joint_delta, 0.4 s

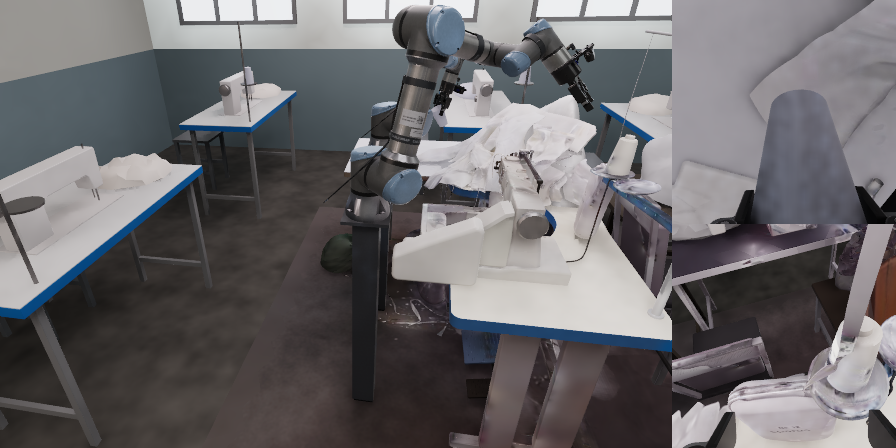R joints -49 -105 -90 -46 57 49, 700 -71 463, 66 -15 -74, -28 -96 -6, 87. L joints -18 -118 -92 -74 101 46, 257 820 205, -25 -17 -95, 42 -91 5, 69. Camera 144 -1607 812, -17 86 -48, 98 18 -2

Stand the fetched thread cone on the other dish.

R504505529454527503501 L496553449527454491460
